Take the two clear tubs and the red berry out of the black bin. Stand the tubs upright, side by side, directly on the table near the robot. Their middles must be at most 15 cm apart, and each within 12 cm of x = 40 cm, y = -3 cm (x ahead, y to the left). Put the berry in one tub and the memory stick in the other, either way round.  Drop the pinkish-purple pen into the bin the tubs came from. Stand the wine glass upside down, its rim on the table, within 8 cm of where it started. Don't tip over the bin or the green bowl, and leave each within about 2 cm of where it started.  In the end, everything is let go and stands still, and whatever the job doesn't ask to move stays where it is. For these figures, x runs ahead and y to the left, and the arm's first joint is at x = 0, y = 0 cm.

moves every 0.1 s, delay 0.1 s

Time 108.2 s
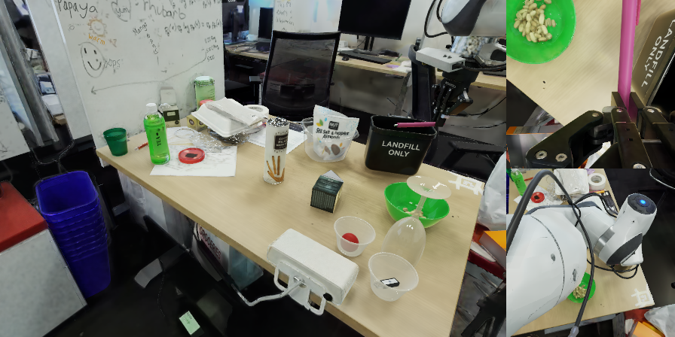C532 R629578433495600500494500600011e627457327

R501499503
R500500504
R501501503
R501502503
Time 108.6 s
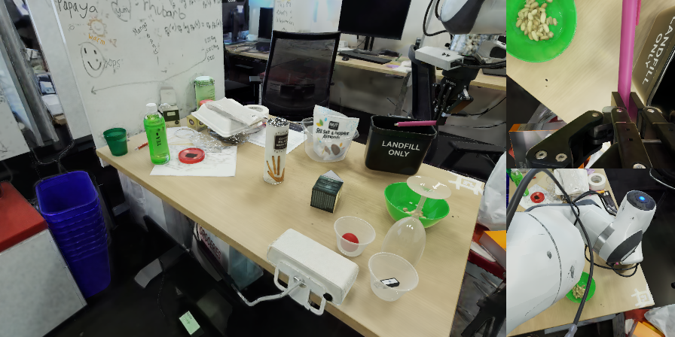C532 R629577434496600499495500600011e627457328

R501503502
R500503502
R500503501
hold
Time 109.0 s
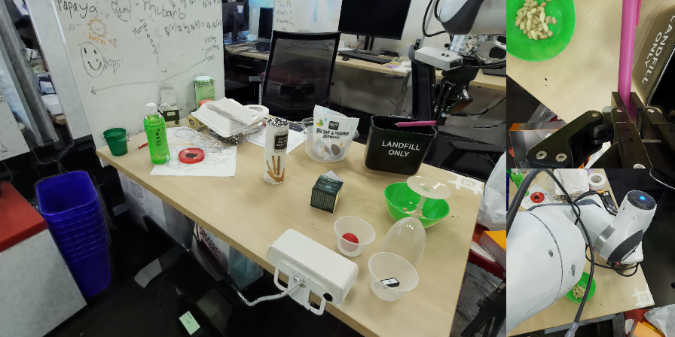C532 R629578434497600499495501600011e627457328

hold
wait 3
R501499506500502501490
R502499513500504500490
R504499527500508500490
